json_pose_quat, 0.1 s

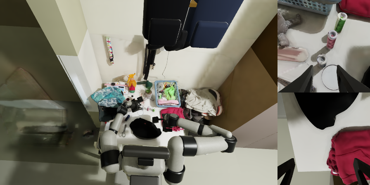R 301 -181 148, -1 0 -100, 100 -2 -1, 89. L 496 7 70, 23 -71 -67, -95 -31 1, 35. Camera -140 40 1215, 57 -1 -82, 2 -100 3
{"right": {"position": [0.301, -0.181, 0.148], "rotation": [0.003, -0.713, -0.701, 0.001], "gripper": 0.089}, "left": {"position": [0.496, 0.007, 0.070], "rotation": [0.241, 0.741, -0.535, 0.327], "gripper": 0.035}}

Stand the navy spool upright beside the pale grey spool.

{"left": {"position": [0.490, 0.011, 0.070], "rotation": [0.220, 0.701, -0.607, 0.302], "gripper": 0.037}}
